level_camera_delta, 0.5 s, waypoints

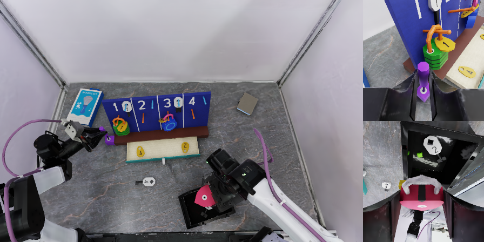R 109 741 107, -8 100 3, 43 6 -90, 66. L -307 753 350, 70 8 71, 72 0 -70, 16. Camera 877, 1 88 47, 100 -1 0

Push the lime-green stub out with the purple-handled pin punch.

R500500500500500500459 L500505500500500500484
